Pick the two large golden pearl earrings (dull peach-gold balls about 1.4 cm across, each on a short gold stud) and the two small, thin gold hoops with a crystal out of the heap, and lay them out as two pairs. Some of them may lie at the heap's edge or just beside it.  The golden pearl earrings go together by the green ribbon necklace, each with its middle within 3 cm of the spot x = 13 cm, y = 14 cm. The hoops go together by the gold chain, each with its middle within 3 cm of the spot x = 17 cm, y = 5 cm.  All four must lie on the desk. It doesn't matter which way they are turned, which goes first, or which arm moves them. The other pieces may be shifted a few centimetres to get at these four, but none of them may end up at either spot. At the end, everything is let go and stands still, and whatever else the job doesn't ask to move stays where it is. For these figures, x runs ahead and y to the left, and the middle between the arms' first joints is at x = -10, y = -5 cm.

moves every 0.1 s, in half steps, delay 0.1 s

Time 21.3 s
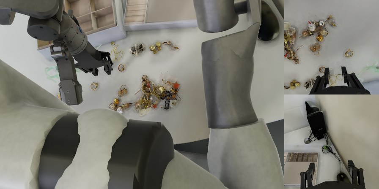C561 R495645382505555583600499495072e495639253 L412695349499600500400499505029e343587355

L517500513500512500500e522484507
L515500511500510498500e520484507
L513500509502510500500
L513500509502510500500
L512500507500510500500
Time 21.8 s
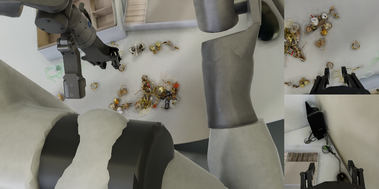C561 R495645382505555583600499495072e495639253 L417695352500600500401500516029e349585357

L511500509500508500500
L511500509500508500500
L512500507500508500500
L510498507502506500500
L506498504
